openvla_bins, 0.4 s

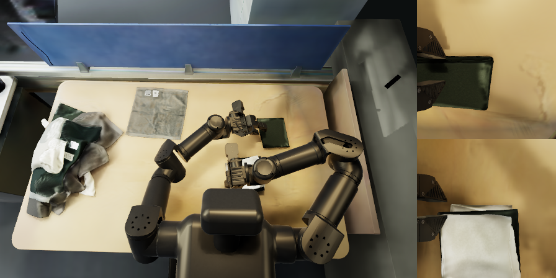R 108 202 1067, 0 36 93, 99 -9 4, 21. L 267 -42 1240, 59 20 79, 80 -32 -51, 34. Camera 1200, 0 -36 -93

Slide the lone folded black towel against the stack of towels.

128 128 128 128 128 128 49 131 131 136 127 128 128 80
